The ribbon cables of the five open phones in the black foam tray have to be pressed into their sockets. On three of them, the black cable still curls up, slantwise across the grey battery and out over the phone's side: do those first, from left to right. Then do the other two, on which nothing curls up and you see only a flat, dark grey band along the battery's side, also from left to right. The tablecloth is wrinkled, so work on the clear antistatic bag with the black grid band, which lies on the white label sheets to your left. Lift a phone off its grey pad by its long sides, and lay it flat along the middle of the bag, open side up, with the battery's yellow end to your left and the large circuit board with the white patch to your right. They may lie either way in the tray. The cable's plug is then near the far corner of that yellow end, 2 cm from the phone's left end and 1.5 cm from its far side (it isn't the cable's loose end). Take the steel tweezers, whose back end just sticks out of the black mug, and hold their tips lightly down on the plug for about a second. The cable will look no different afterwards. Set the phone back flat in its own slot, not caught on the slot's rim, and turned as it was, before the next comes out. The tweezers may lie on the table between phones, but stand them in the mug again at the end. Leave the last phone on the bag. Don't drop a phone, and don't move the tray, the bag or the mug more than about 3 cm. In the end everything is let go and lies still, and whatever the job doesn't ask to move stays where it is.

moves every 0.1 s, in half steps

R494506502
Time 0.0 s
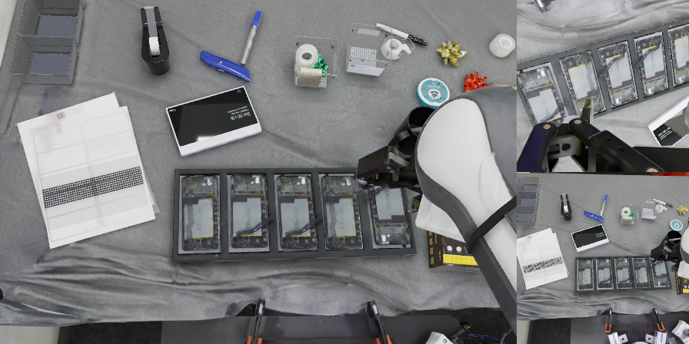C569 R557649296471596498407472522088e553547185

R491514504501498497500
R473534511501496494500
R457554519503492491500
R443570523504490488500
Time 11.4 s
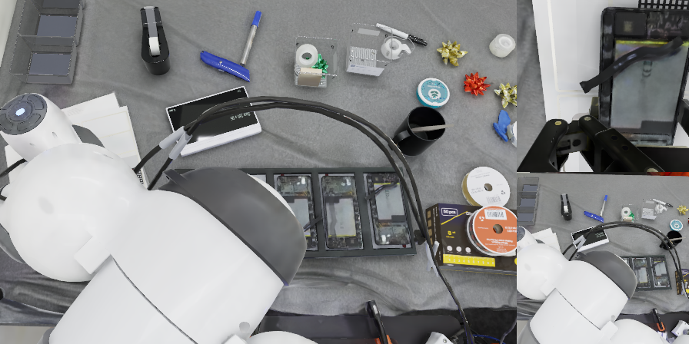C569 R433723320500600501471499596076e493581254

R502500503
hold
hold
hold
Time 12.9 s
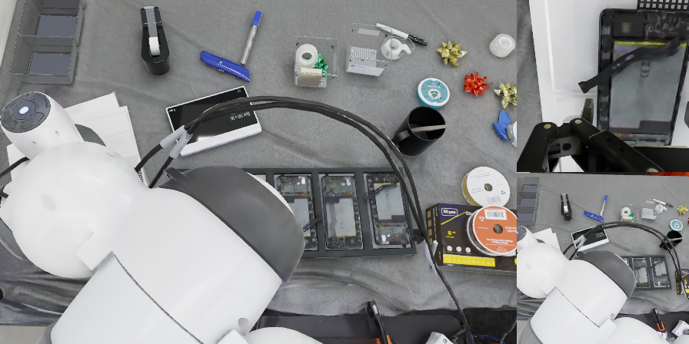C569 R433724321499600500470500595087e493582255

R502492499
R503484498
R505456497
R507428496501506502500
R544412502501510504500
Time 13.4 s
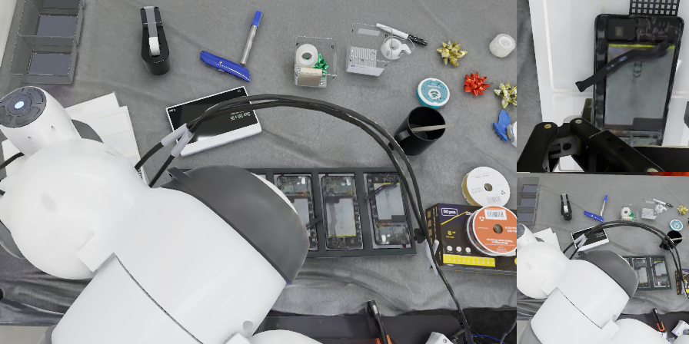C569 R431720322498600500471499596087e494580255

R584406504502514506500
R616424502502516506460
R628442497502512506460
R623458493503510508460
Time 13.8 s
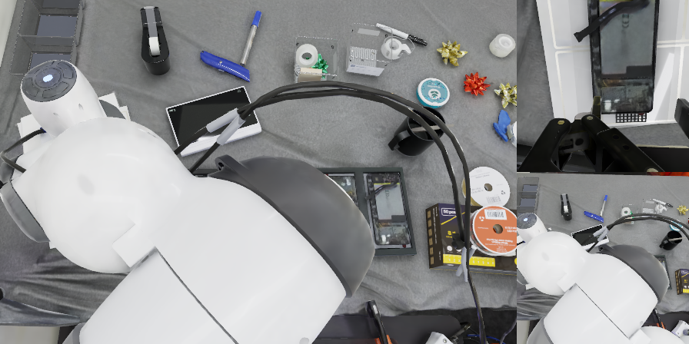C569 R444710326495600500478499597068e502571253

R614466491504510507460
R610468492506510508469
R607468491506508508480
R606466494506508508490
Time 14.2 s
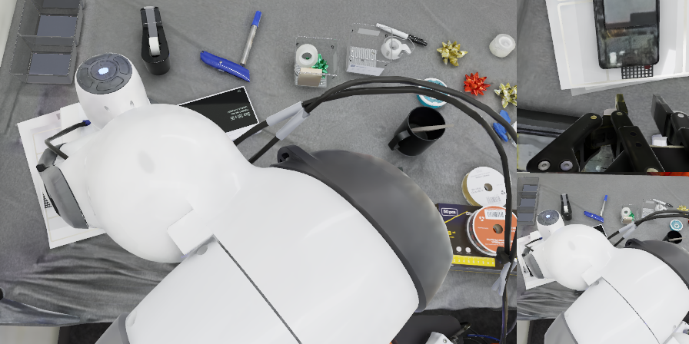C569 R459706327492600501483498598031e510564253

R608466496506508508500
R606466497506510508500
R605466495506510508500
R605466495506508508500
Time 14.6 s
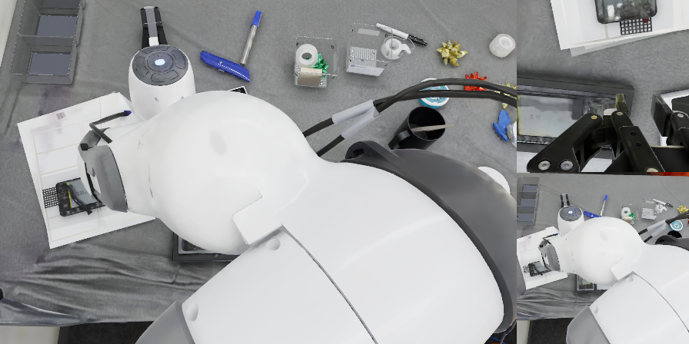C569 R473703330489599502488497599031e517559252

R604466493507508507500
R602466494507508507500
R602466494507510507500
R602468494506510508500
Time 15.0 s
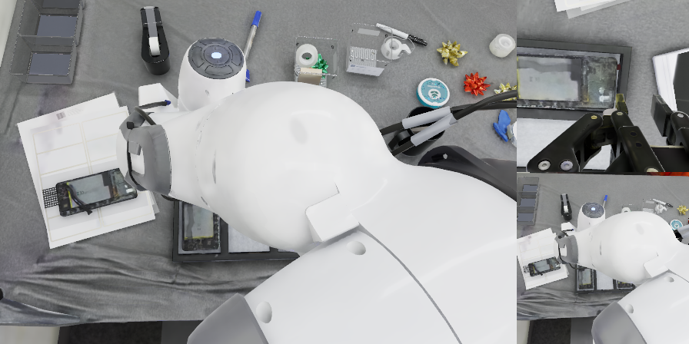C569 R487699332485599503492496600031e525555250

R602468494506510508500
R603468496504508507500
R602470494506508506500
R601470493504508507500
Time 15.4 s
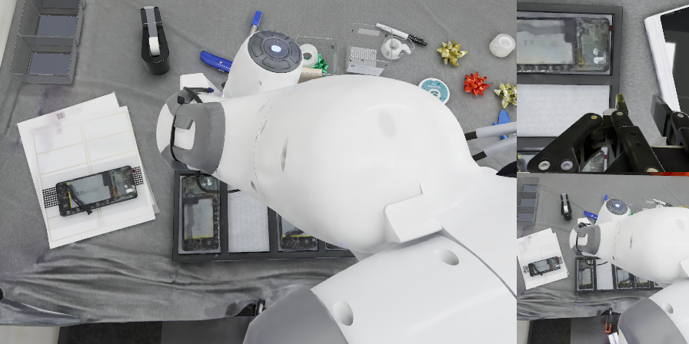C569 R502695335481598505497494600031e532553249

R601472493504510507500
R600472491502510506500
R602476490502510506500
R600478488500508507500
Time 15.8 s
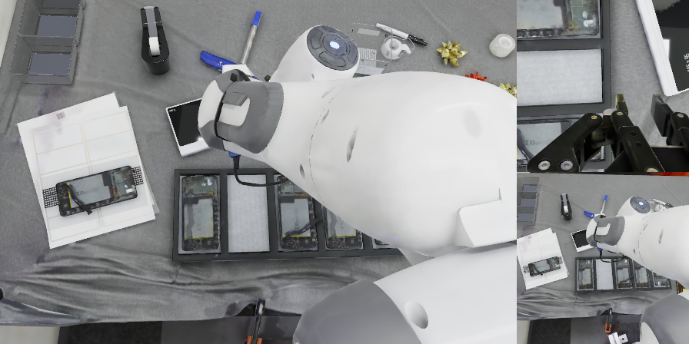C569 R516692337479597508502492600031e537551247

R598480488500508507500
R598484488500508507500
R596486489500508507500
R596488489497508507500
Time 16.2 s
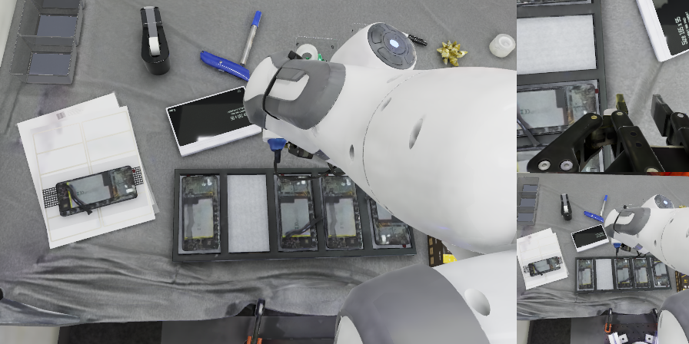C569 R531690339476596510507492599031e542550246

R595490492497510507500
R596492496498510508500
R594494500498510508500
R593496503498508508500
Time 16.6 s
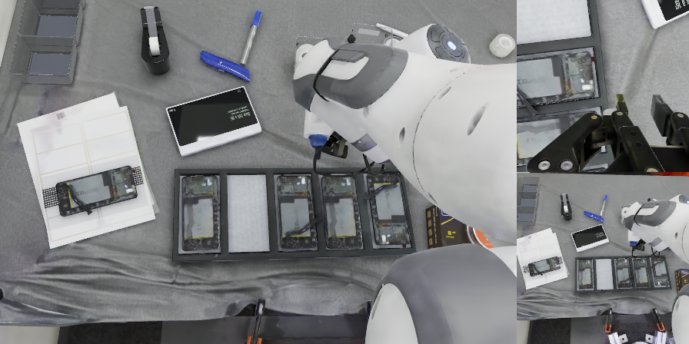C569 R546689340472596511512492599031e546550246

R594500504498508508500
R594506507498508508500
R596510510497510507500
R598512509497510507500
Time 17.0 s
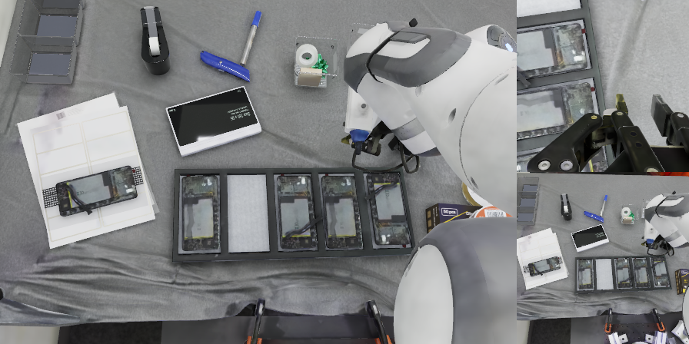C569 R558688341469594512516492598031e550550248

R597514512496510505500
R597514512497508507500
R599514511497508507500
R599514511496508508500
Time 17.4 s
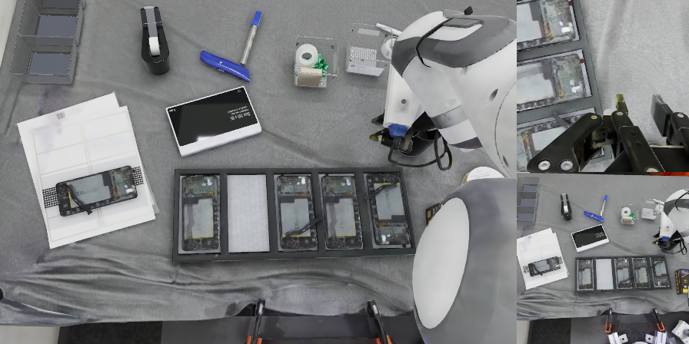C569 R574688343466593514521493598031e554553252

R600514513494510506500
R600514513494510506500
R598516514494510506500
R598516514496510508500
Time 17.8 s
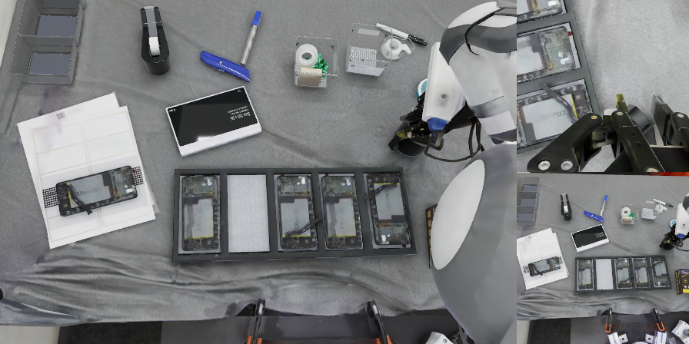C569 R588688345463592515526495597031e559557257

R601516514496508508500
R603516513496508508500
R600516513494508506500
R593516513496508505500
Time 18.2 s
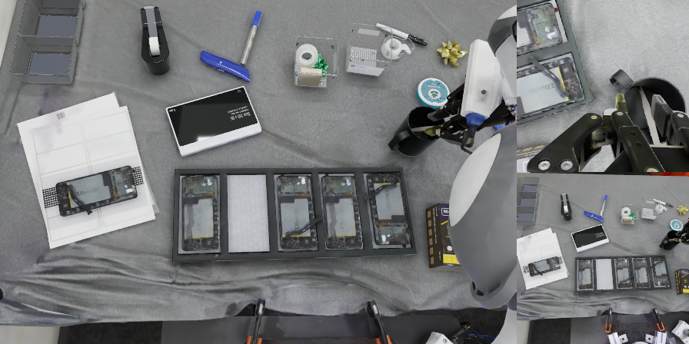C569 R603689348460590516529496596031e565561262

R580516512496508505500
R566514509495506503500
R552514506495506503500
R544512504494504502500
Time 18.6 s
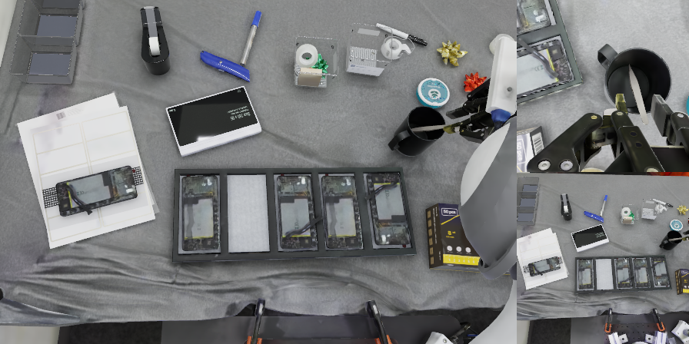C569 R611689349458589517532497595031e569565265

R536512503496504501500
R532510501496504501500
R531510499496504501500
R529508497496504501500
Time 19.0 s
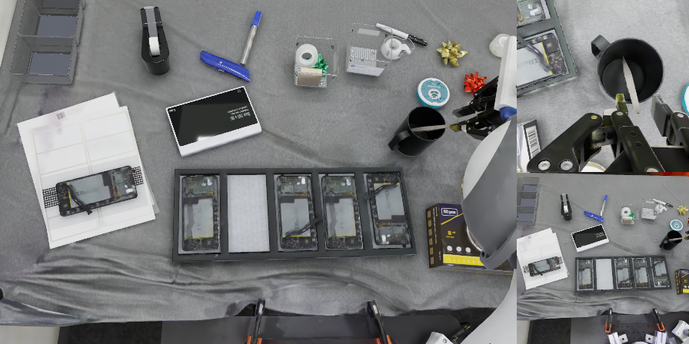C569 R615690351457589517532498595031e571568267

R531508496496506501500
R530508494495506503500
R523508494494504502500
R517508493496504501500
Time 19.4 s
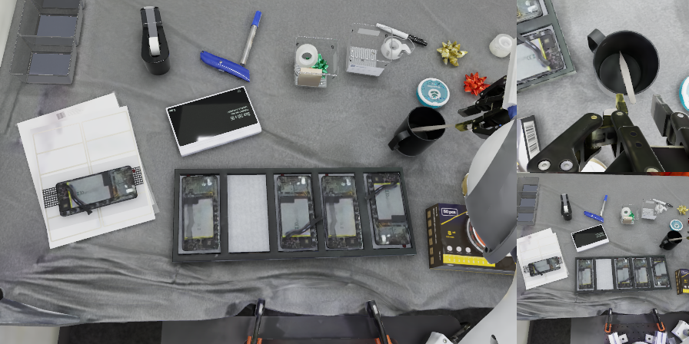C569 R618690351457588517533498594031e572569267

R513510494
R509508492
R509508492
R509508492
R507506493
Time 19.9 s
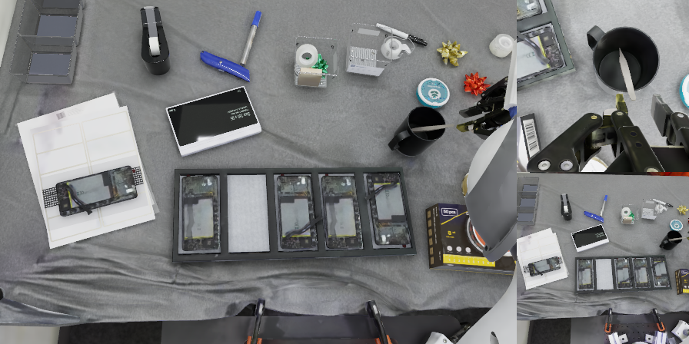C569 R619690351457589517534499594031e573570268

R506504494
hold
hold
hold
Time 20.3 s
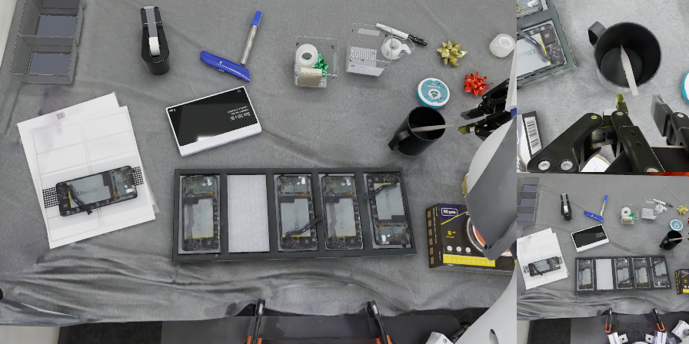C569 R620691350457589516534499594031e573570268

hold
hold
hold
hold
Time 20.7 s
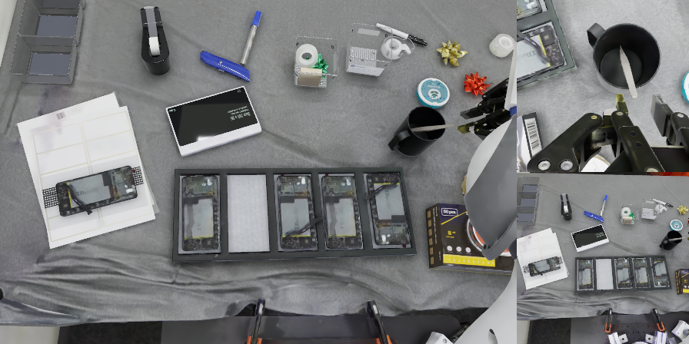C569 R619691350457589516535500594031e573570268

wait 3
R492514503500492500500
R487522506500484500500
R486526507500482500500
R488528508500482500500
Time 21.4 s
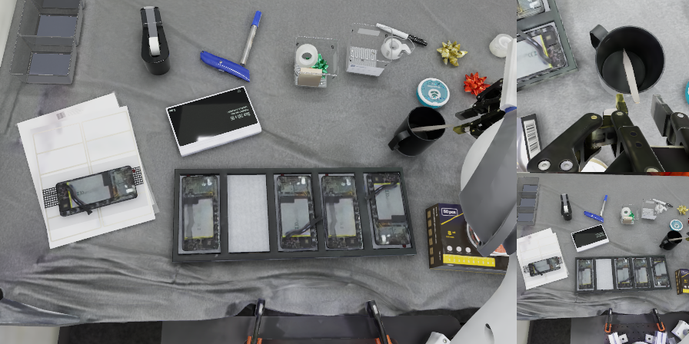C569 R618692350456589514532501595031e573571269

R490526507502486499500
R492524506502488499500
R493520504502490499500
R494518506503492498500
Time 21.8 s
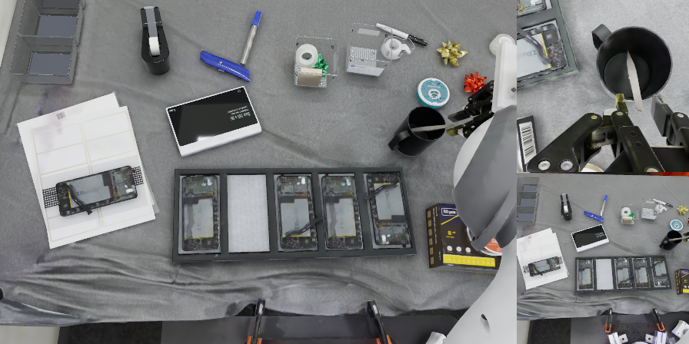C569 R616696351455589512528502596031e573573271

R494518506503492498500
R497514507503492498500
R500512507503494498500
R502508506505494497500
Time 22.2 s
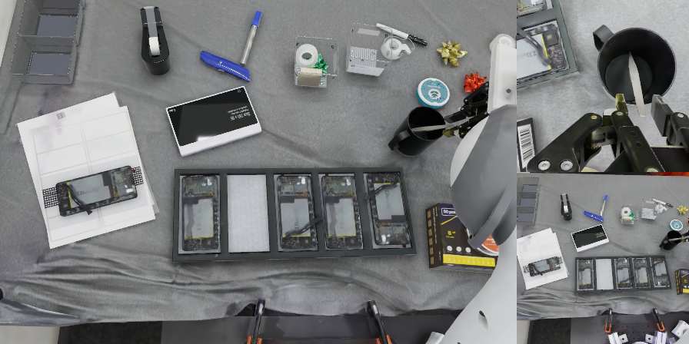C569 R615698351455589511527502596031e573574272

R503506505505494497500
R503504505505494497500
R503504505505496497500
R503504505505496497500
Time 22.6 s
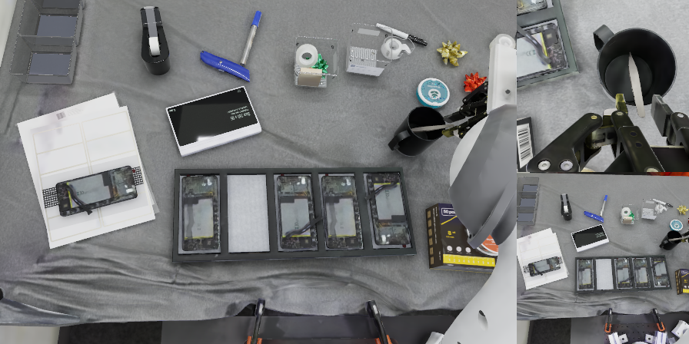C569 R614698352455589511526501597031e573574272

R505502504
R504502499
R503502498
R504502495
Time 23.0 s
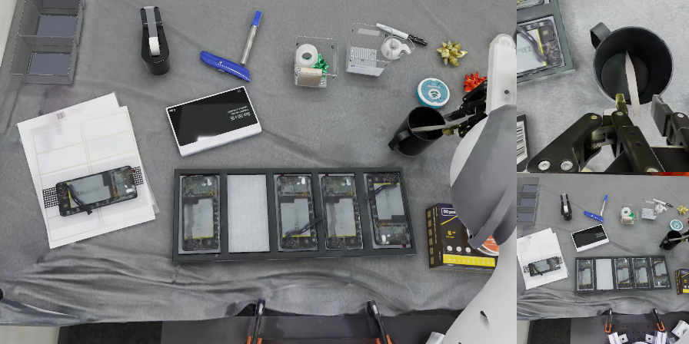C569 R615698352456589512525500597031e573574272

R502500496
hold
hold
R496500498
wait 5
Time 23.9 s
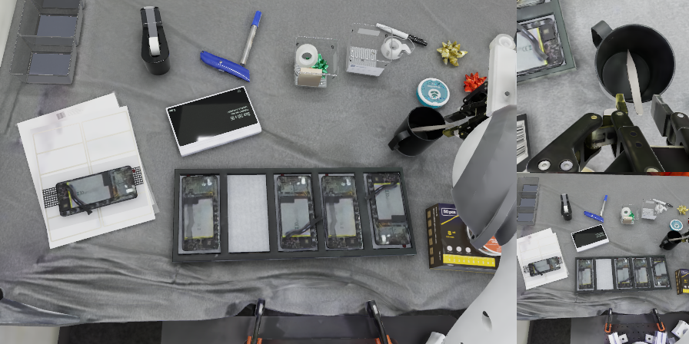C569 R615699352456589512525500597031e573575272

R500498500500500500468
R498496501500500500468
R498496501500500500472
R498496501500500500482
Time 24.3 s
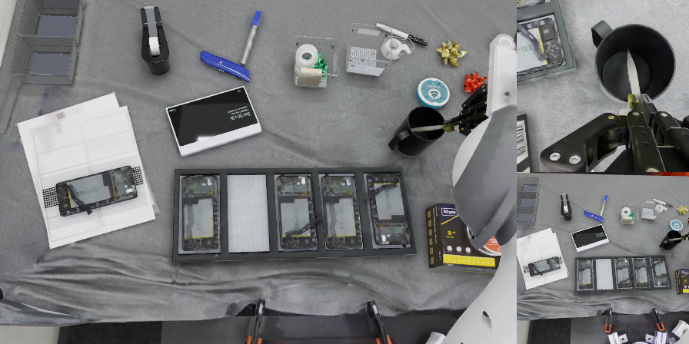C569 R615699352456589512525500597007e573574272

R498496501500500500492
R500496500500500500493
R500496500500500500493
R500498500
R499498498
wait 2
R503478498495500489493
R508456497493500478493
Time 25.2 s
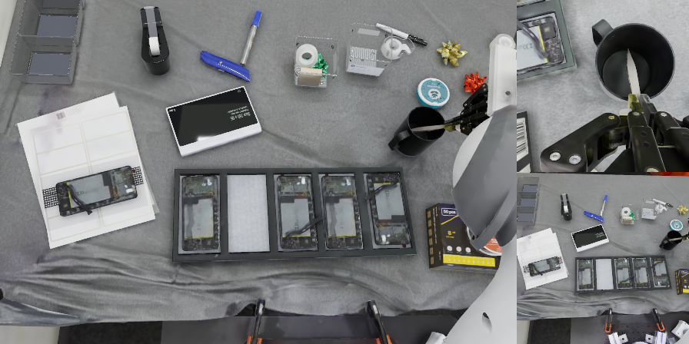C569 R616698352458590511524500597007e572573271

R502430499489502466493
R490410499489504459493
R480400499488506457493
R475400495490506456493
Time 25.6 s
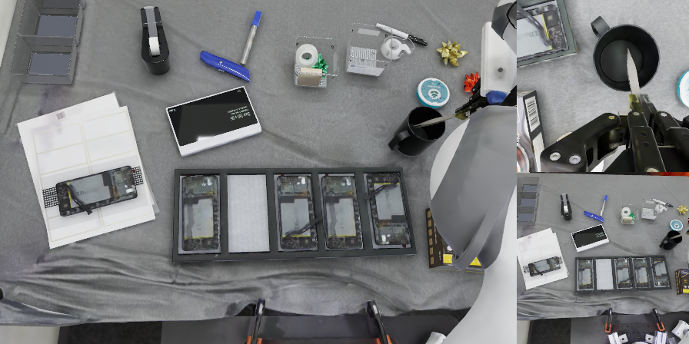C569 R616685353478597505523500597007e563566267

R473404492490506456493
R473410489491504458493
R453432483494500470493
R432454481499496484493
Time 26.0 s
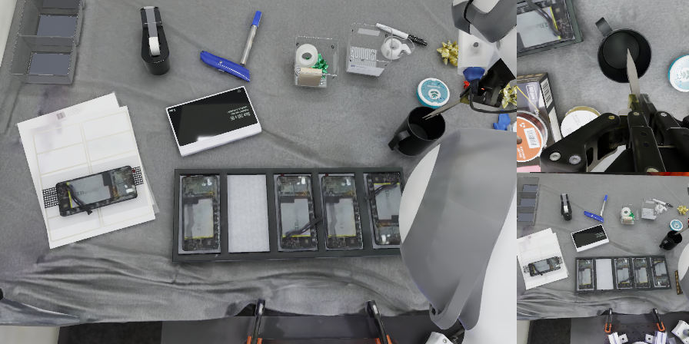C569 R610672353498600500521500598007e554558259

R420470477500492493493
R416478475502490496493
R414480476503490498493
R412478477503490498493
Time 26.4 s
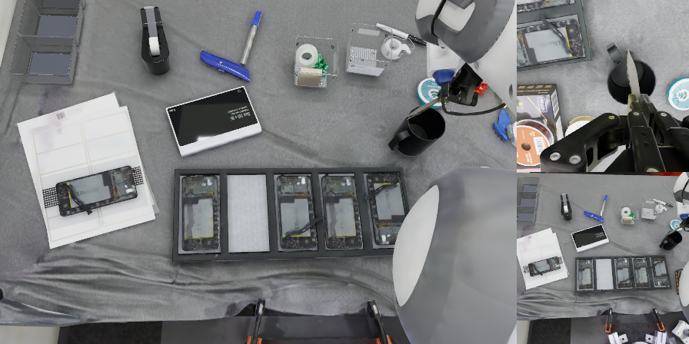C569 R597668351501600500513500599007e551553252

R408484477503490498493
R406488478503490498493
R406494481504488499493
R406498481504488499493
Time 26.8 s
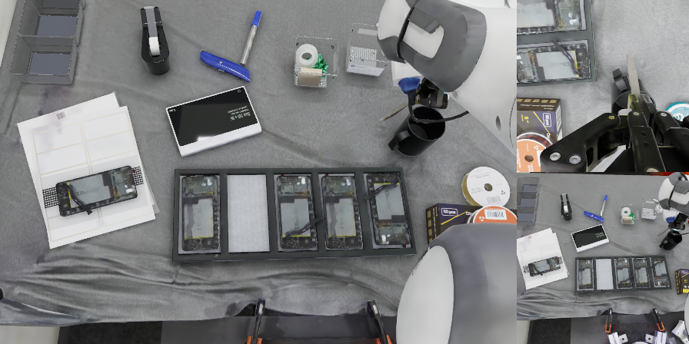C569 R583667348502600501505498600007e549549245

R407500480504488499493
R408502482503490498493
R408502482503490498493
R407502483503490498493
